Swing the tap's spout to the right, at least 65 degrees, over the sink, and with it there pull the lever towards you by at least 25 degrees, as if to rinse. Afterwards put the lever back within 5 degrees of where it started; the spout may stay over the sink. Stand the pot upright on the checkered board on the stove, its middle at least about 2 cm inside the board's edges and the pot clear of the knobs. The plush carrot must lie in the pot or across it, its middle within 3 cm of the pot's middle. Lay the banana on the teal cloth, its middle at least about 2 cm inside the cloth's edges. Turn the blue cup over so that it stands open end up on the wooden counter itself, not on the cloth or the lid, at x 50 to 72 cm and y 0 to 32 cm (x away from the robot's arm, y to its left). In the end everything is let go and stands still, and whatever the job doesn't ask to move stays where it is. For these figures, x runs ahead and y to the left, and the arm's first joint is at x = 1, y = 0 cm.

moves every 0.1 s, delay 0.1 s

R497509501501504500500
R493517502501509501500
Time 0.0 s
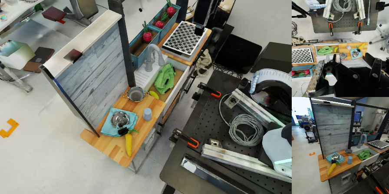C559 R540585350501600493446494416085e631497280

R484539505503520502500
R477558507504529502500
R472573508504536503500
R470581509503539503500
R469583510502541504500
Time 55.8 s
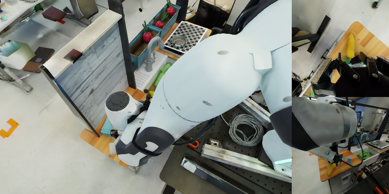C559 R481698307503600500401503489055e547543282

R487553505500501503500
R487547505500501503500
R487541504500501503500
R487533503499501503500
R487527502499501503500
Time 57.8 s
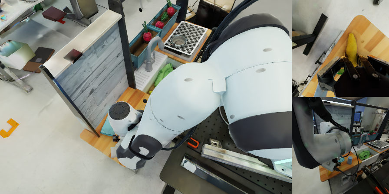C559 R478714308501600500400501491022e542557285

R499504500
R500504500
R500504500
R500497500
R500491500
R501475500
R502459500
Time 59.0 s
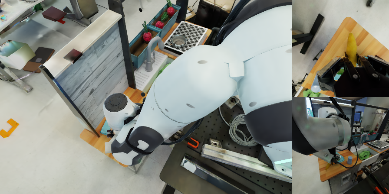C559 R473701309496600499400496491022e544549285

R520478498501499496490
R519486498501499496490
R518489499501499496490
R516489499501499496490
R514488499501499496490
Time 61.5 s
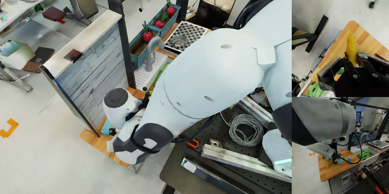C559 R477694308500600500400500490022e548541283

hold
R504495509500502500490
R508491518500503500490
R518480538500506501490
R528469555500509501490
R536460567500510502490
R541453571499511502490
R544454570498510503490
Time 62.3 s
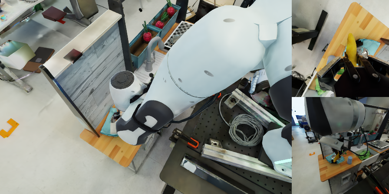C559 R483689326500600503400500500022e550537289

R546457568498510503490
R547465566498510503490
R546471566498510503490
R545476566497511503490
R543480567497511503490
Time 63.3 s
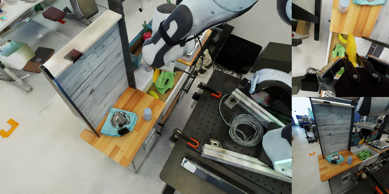C559 R515673386497600506405495532022e564527315

R532495573497511504490
R531500575497511504490
R530504577497511504490
R529508579498510504490
R528510580498510504490
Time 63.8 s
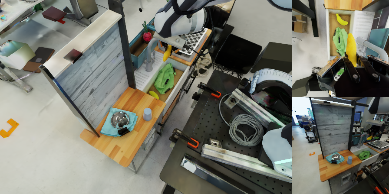C559 R529669412495600506412493546022e569530327

R527515580498510504490
R526519580498510504490
R525525580498510505490
R524531580498510505490
R521535578499510505490
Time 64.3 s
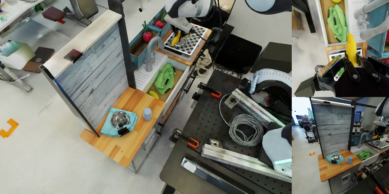C559 R546673444493600506421491560022e575544344

R519537577499510505490
R510532562499508505490
R502526548499506505490
R493516530499504505490
R486508517499502504490
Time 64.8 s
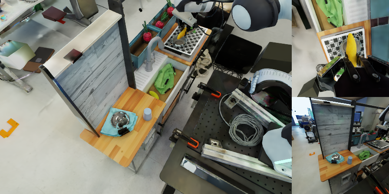C559 R558684467492599506428490569022e582565357

R484503508499501504490
R485500503499500504490
R488499501499500503490
R491499500499500503490
R493499500499500503490
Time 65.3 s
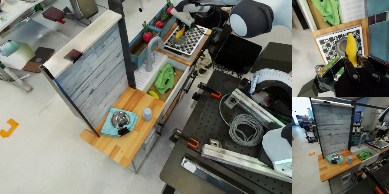C559 R556685470491599507429489570022e584571358

R496500500
hold
hold
hold
hold
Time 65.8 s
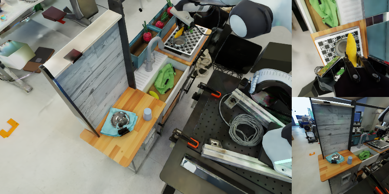C559 R555685470489599506430488570022e584572359

hold
hold
hold
hold
hold
R500503500
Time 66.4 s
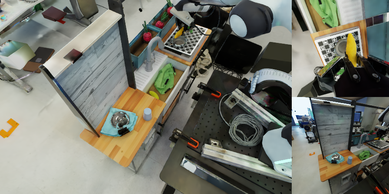C559 R555685470489599506429488570022e584572359

R500506500
R500516500
R501524500
R501532501
R500536503
R500531505
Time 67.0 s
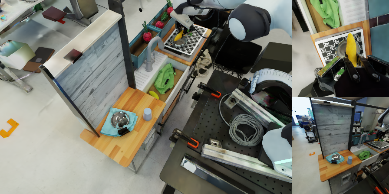C559 R555691468489599504429489570022e585576359

R499525507
R498517508
R497511508503501500490
R497505508503502500490
R498501506502502500490
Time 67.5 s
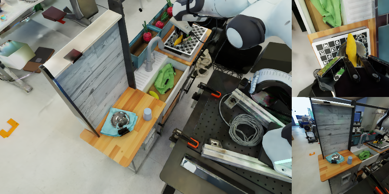C559 R555698468488599504428489569022e586583360

R499500505502502500514
R499501504502502500514
R499501503502502499514
R499501503502502499507
R499501503
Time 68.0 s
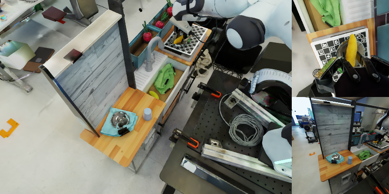C559 R555698469488599504428488569036e587584360

R499501503
R499502503
R499502501
R500502501
hold
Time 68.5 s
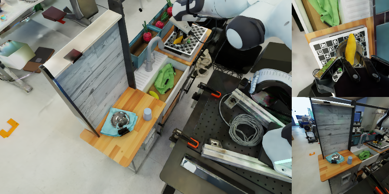C559 R555698470488599506429487570035e587584360

hold
R502492500
R502485501
R502467499
R503450496499498499500
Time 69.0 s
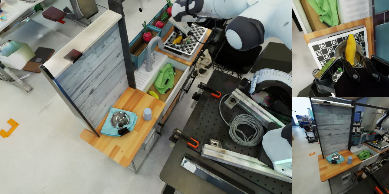C559 R554698470488599507430487570035e586583359

R502442476501489495500
R501440453501480492500
R499446426503468487510
R499451405503461485510
R501460390502457482513
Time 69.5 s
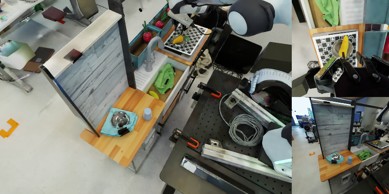C559 R549680468493599514417486554041e579565354

R510472376499457480505
R518486372497457478510
R518492377497456477506
R508489389497455478510
R498485398498454479505
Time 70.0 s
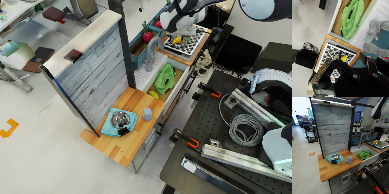C559 R541672435509598519400508503057e568540334

R492484405497454479510
R490485409497455479506
R489487413495455478511
R488490416494456478506
R487493419492457476508
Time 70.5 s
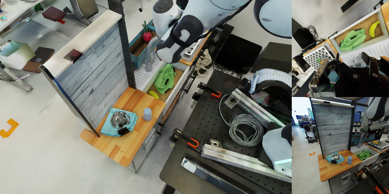C559 R531670404523594527420534451071e560531314

R488494421491458475500
R487496424490459473506
R485497427489459472500
R482499428488460471506
R478501430488460470500
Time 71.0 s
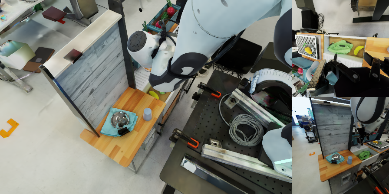C559 R520671376534588534468545417080e556529298

R473505435488460469505
R470512439487461469500
R465521444487462467500
R461529448486463466500
R458534452486465466500
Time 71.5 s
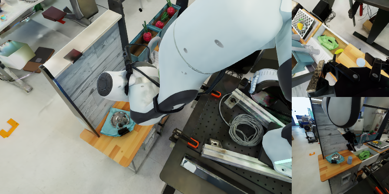C559 R508674352544581540520535408084e552534290

R455538455486466467500
R463532467489473473500
R471525478492479478500
R483513492495487485500
R491504500497493490500
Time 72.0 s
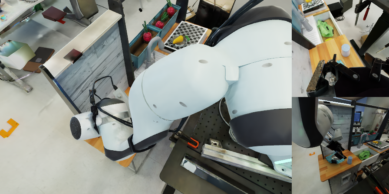C559 R492687333553571547562506421084e542556285

R497497504498496494500
R501493504498498495500
R503492504498498495500
R504493503498499495500
R504495502498499497500
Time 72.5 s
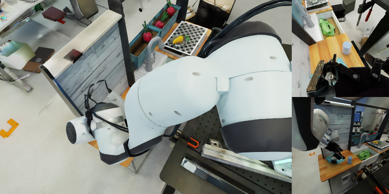C559 R490688333554569548565502424084e541561285

R503498500
R502499499
R502499498
R501499498
R501498498
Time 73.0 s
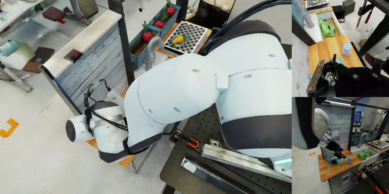C559 R490688334555568548566500424084e541561286

R501498499
R501498500
R501498500
R501498500
R501498500
R501498500
R502499500
R502500500
R502500499
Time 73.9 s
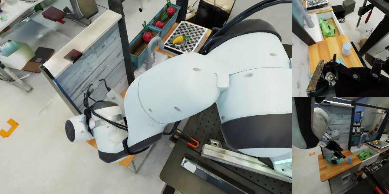C559 R490687334555569548566500424084e541561286

hold
hold
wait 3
R501504501
R502508503
R505517506
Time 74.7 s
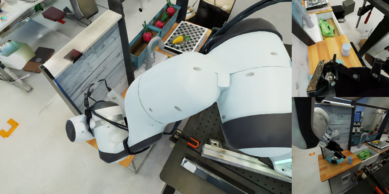C559 R491687333555568547565499424084e541560286

R507525509
R509533512501500501493
R510539515501500501493
R511542517501500501493
R511542518
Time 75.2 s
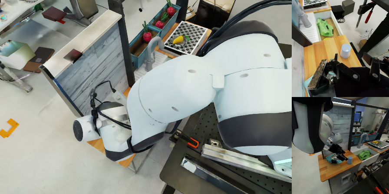C559 R495693336556568547565499424077e540563287

R512540520
R514537521
R511531519
R509525517
R505520514
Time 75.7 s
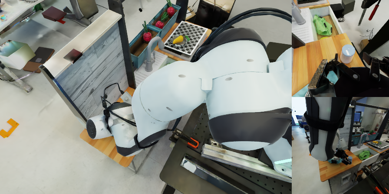C559 R502705341557568547565498424076e540568290

R502516512
R499512509
R497509508
R495507506
R495506506
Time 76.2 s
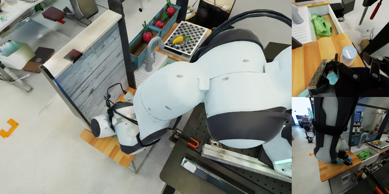C559 R504707342557568546565498424076e540569291

R495505505
R495504504
R495504504502499501460
R495504504502499501460
R495504504502499501460
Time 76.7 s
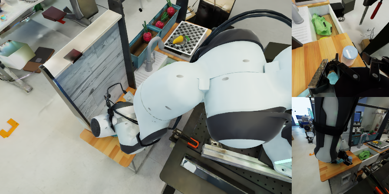C559 R503707343556568546565498424068e540569291

R495504504501499501460
R495504504501499501460
R496504503501499501460
R496504503501499500460
R497504501501499500460
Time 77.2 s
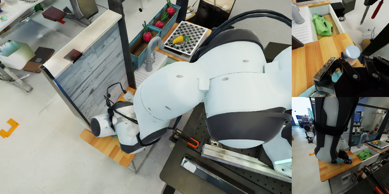C559 R503708343556569547565499424044e540570291

R498504501501500500460
R499504500
R499504500
R500504500
R500504499
R501500499
R501495499
R501483499
R501472499
R501462498
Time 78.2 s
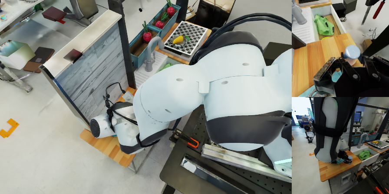C559 R502707344555568549566501425044e540570290

R504454497
R508456496
R512462495498501497490
R514472495498500497490
R514480495498500497490
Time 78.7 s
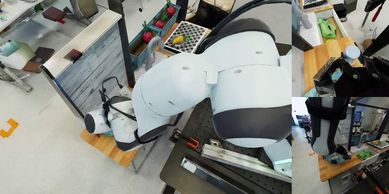C559 R499698345553569549565503424044e540563290

R514485496498500497490
R512487496498500497490
R511488496498500497490
R510488496498500497490
R508488496
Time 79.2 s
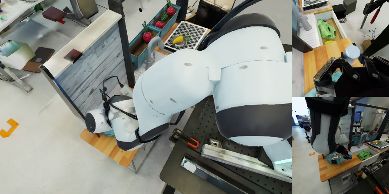C559 R500696345554569549565502424044e541561290

R506490497
R504494497
R502498497
R501501498
R500503499
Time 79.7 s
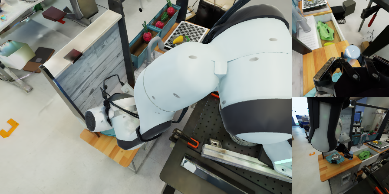C559 R502693344555568548565500424044e542557290

R499503501
R498503502
R498503502
R498503502
R498503502
R498503502
R498503501
R498503501
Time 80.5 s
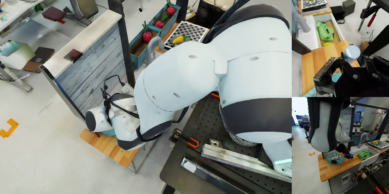C559 R503693344556568547565499424044e542557290

R497503500
R498502500
R498502500
hold
hold
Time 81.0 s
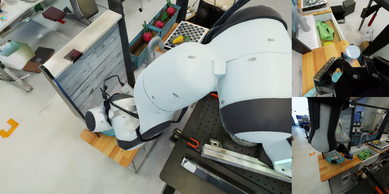C559 R502693344555568547565499424044e542558290

hold
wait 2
R501499500498500502490
R500500501495499504490
R500501501488499510490
R500501501481498514490
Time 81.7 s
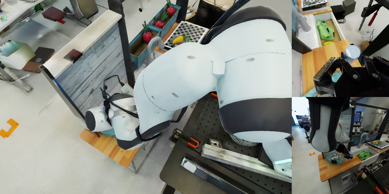C559 R501694344554570547566500424044e542557292

R503498501476498517490
R505493500473498519490
R506491498472498520490
R507490495472498520490
R507491494473498521490
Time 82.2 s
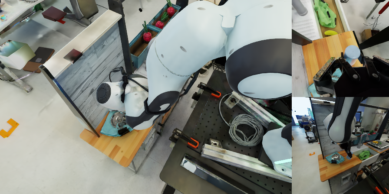C559 R499697348537589528569494428044e547549305

R507492493473498521490
R506493494474498521490
R506493495474497521490
R504493496475497522490
R502493497476497522490
